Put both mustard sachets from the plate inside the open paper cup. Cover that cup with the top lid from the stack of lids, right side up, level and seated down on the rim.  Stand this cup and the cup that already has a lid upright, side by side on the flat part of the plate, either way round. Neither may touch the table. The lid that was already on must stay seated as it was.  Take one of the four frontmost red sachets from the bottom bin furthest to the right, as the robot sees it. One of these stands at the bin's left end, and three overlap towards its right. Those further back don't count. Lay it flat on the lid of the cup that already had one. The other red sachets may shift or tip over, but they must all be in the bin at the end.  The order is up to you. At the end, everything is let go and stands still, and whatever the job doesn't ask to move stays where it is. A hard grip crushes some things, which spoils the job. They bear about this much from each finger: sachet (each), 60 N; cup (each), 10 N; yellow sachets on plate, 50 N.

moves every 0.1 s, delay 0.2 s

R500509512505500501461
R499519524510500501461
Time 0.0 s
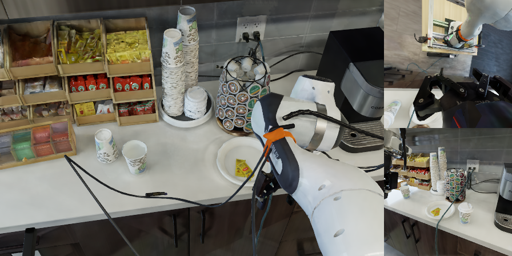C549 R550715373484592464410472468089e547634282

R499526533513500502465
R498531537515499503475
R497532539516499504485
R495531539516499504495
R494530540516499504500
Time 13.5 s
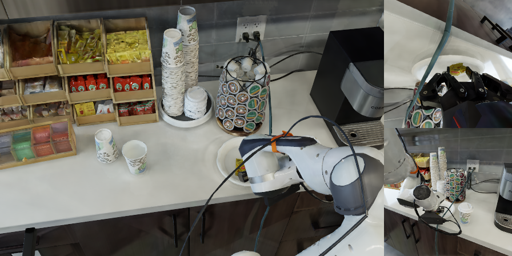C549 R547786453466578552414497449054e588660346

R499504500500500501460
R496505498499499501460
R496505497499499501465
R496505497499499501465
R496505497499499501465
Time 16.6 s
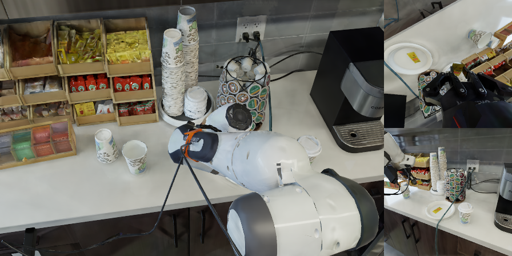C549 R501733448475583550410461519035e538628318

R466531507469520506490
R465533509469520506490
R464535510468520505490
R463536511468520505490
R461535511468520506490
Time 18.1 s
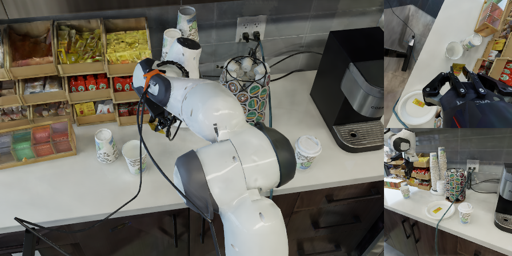C549 R465735461467595500446482582035e517640350

R484527492483508504490
R484527491483507504490
R484527492483507503490
R486527491484507503490
R489527490485506502490
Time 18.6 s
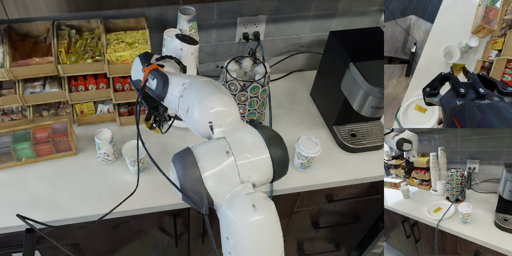C549 R461735463464593495451486586035e515643354

R492527489486505502490
R494526488487504502490
R495525487488504502490
R495525486488503502490
R496523489490503502490
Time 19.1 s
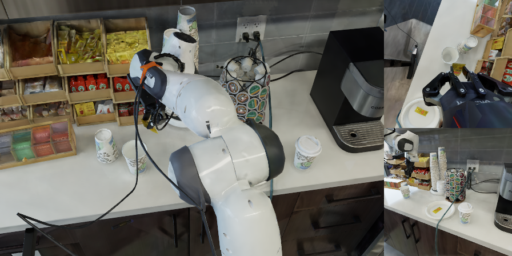C549 R459736464464593492453489588035e514645356

R497517493493502501490
R498508497496501501490
R498500499
R499496499
R500495499
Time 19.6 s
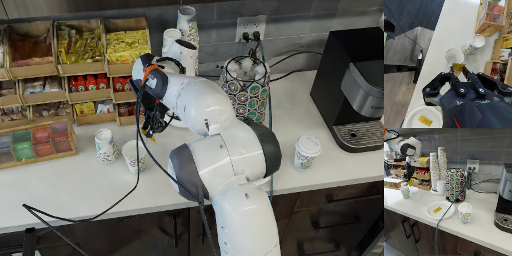C549 R458743461462591484456498590035e514648360

R501497499
R501499498
R501499497
R501499497
R501499497
R501499497
R501499497
R501500497
R501500497
R501501497
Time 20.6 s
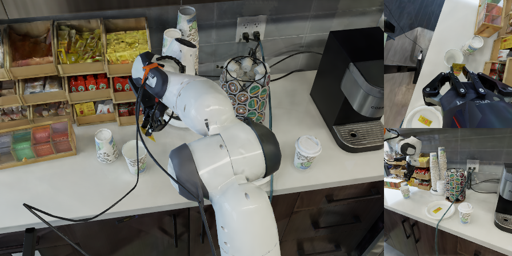C549 R458742461462591484456497590035e514648360

R501501498
hold
hold
hold
hold
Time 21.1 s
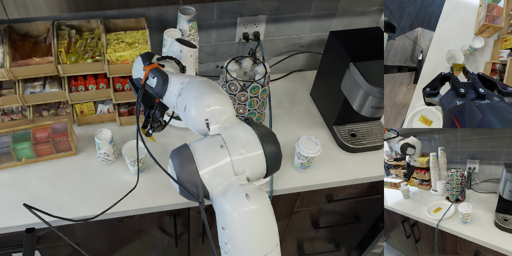C549 R458742460462591483456498590035e514648360

hold
R486502496
R472503490500499499490
R471503490
R465508489499500499490
R464513490
R474512496
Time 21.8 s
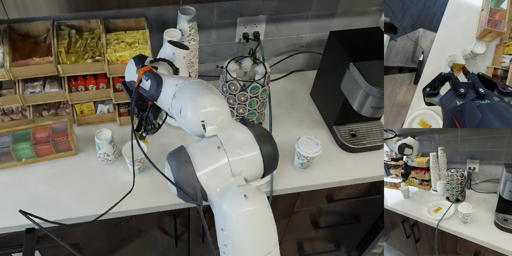C549 R452742456462591481454499589035e512647359

R484525501
R493537506
R498545509
R498546510
R497541510
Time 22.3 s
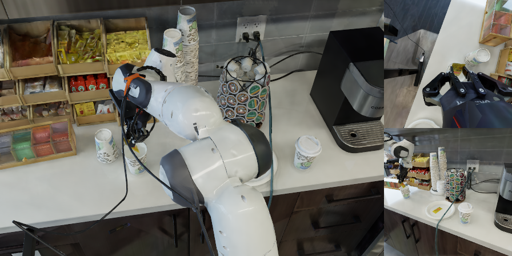C549 R445747452463591480453500588035e509648358

R496528510
R496522510
R496518510
R496518510
R496518509
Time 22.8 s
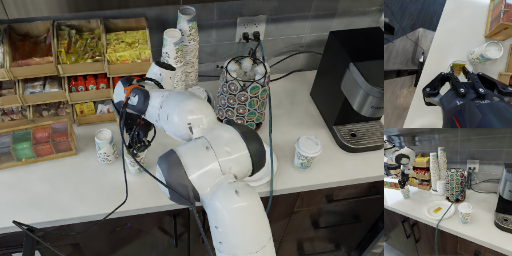C549 R445758452464591480455502589035e508651361

R496518509
R496518509
R497518509
R497517510
R497514510
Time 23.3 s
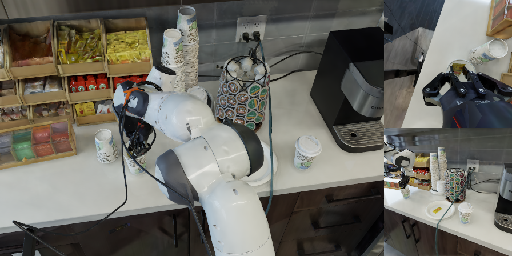C549 R445762452464591480455502589035e507653362

R497511510
R497508509
R496507509
R497506508
R498505506
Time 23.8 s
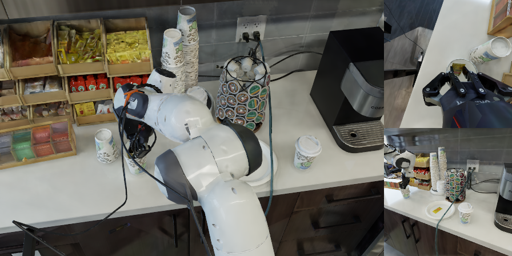C549 R445765453464591481455501589035e506654363

R499502505
R499500504
R498498503
R498498502
hold
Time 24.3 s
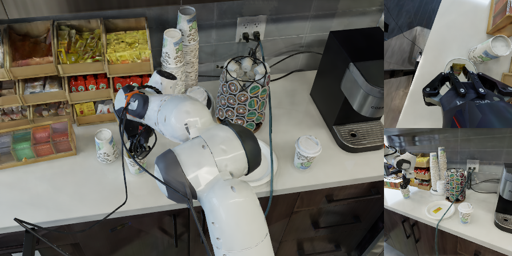C549 R444767454463591482455499589035e506655364

hold
hold
R501500498
R501500498
hold
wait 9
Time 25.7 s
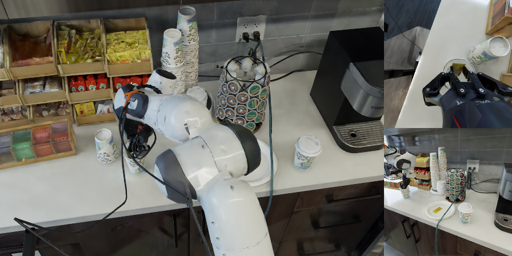C549 R444766454462591482455499589035e506655364

hold
R501499500500500499514
R501499500500500499507
R501499500500500499507
hold
hold
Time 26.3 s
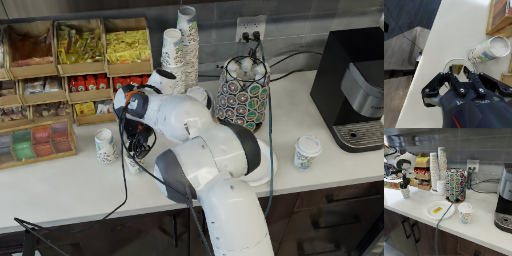C549 R444766454462591482454499589041e506655364

hold
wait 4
R501477500
R501453500
R514449500501495499500
R528453500501491500500
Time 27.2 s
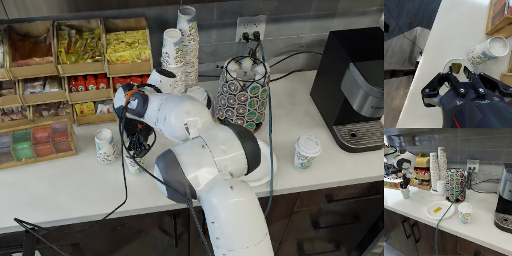C549 R444764455463591481455500589042e507654364

R535468499501490500500
R543485499501487500500
R546497500502484500500
R548503500502482500500
R536504500502485501500
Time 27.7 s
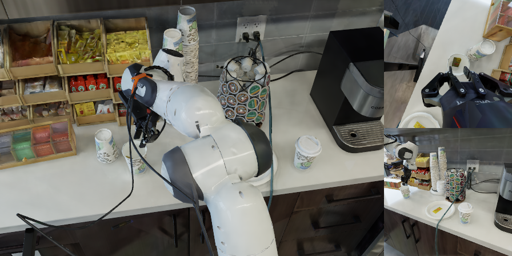C549 R454750455466592479447500585042e511650361

R536503501502485501500
R538502501502484501500
R543502501502482501500
R535501502502485502500
R536502503502485502500
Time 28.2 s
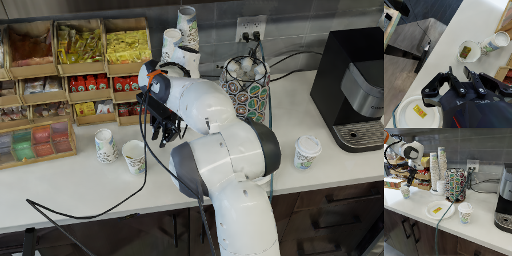C549 R470751456472592474434501575042e515650362

R538503503502483501500
R543504503502481501500
R534504503502485501500
R535508504502485502500
R537511505502483501500
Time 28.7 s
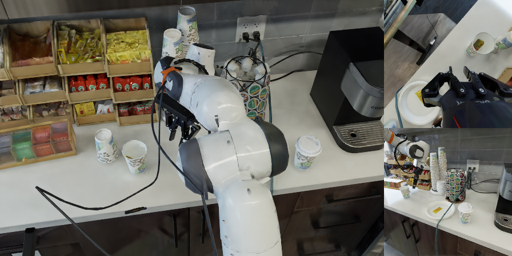C549 R485751456477593471423500564042e518650364

R542513505502481501500
R533512505501484501500
R534515506501485502508
R536517506501485502508
R541520507501484501506
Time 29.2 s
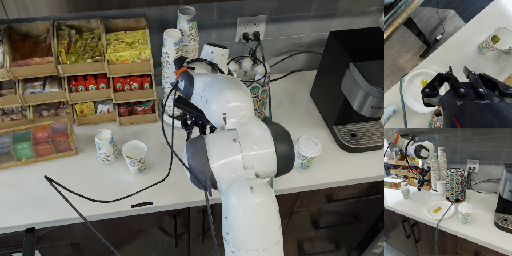C549 R500753457482593469414500551043e521650365

R532517506501487501500
R532519507501487502500
R533521507502487502500
R538525507502485502500
R531522507502488502500
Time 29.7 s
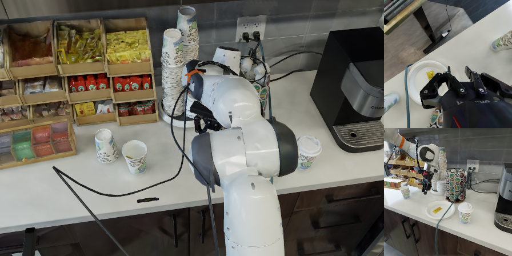C549 R513758458486593467408501540050e524653368

R532525509502488501500
R533527511503487501500
R535529512504486501500
R530527512504488501500
R527526512504489502500
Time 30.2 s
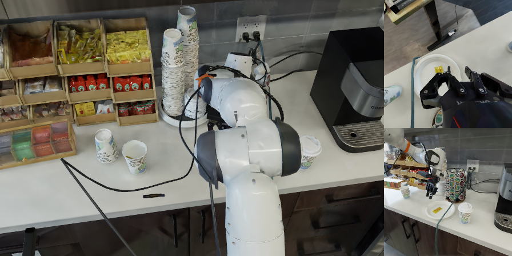C549 R526764457491593465404501529050e527655371

R523523512504489502500
R521521513504490502500
R518519512504490501500
R516517512504491501500
R513516512504492501500
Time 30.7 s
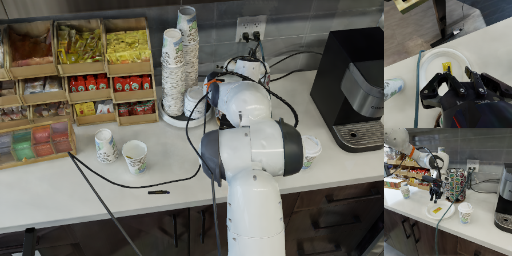C549 R536770458493593464402501521050e529658373

R511515511504493501500
R510514511504493501500
R510514511503493502500
R510514511503493502500
R509513511503494502500
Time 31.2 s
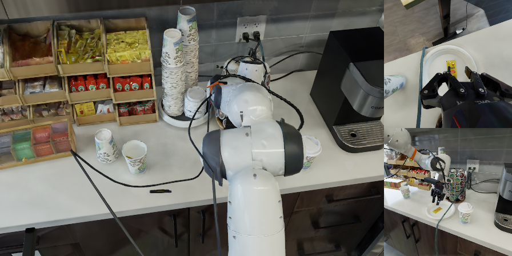C549 R540773459495593465401502517050e530659375

R506512510503495501500
R504510510503495501500
R502509510504495501500
R502508510504495502500
R501508509504495502500
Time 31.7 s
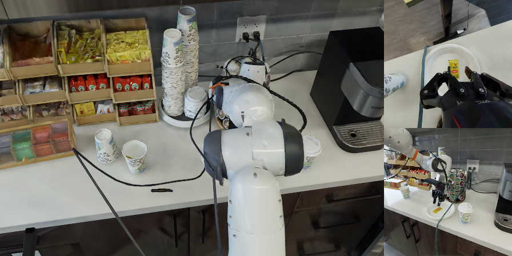C549 R542774459496593464401502516050e530661375

R501508507503496502500
R500506504
R499504502
R498501501
R497499500
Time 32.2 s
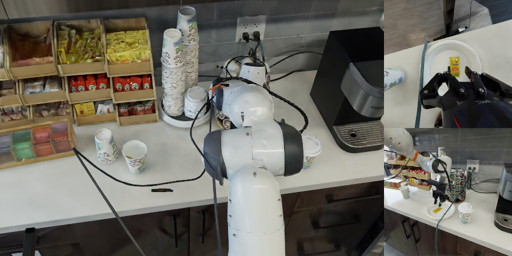C549 R543776461496594467401500511050e530661376

R498499500
R498498500
R499498500
R499498500
hold
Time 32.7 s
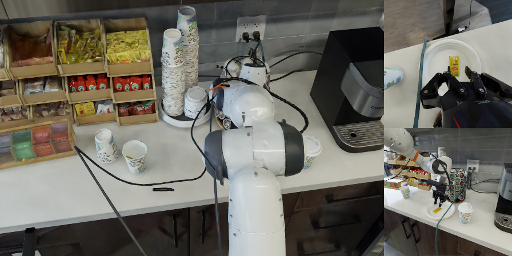C549 R543777462496594467401499511050e531662376

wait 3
R499499499
R499499499
R499499499
R499499499
R499499499
R499499499
R499499499
R501507503501499500500
R503514506502498499500
R504519509503498499500
R505521510503497499500
R505523507502497499500
R505523506
R504521505
R504520505
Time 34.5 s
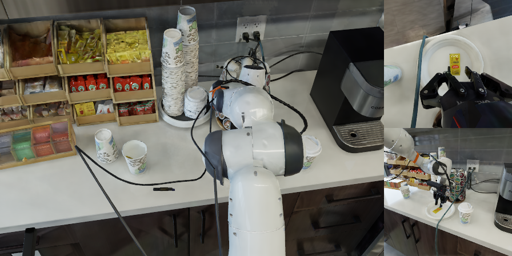C549 R543780463496595469401500510050e531663377

R503519505
R503518505
R503517505
R503514505
R503511505
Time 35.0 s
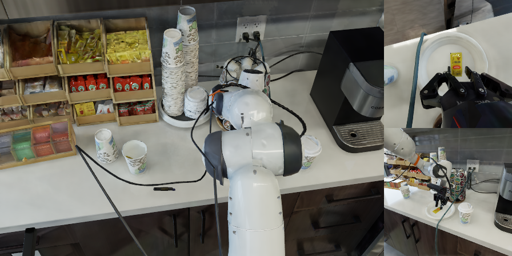C549 R544784463497595469401500510050e531665378

R502509505
R502508505
R502508504
R501506504
R501504503
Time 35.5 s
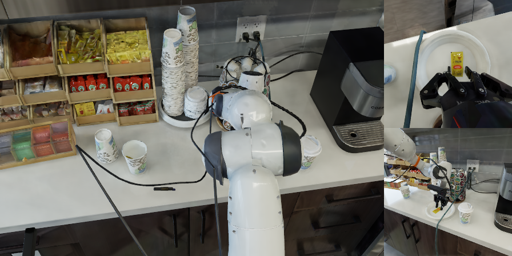C549 R544786464497595470400500509050e531666379

R501504502
R501504501
R501504500
R500503499
R500503499
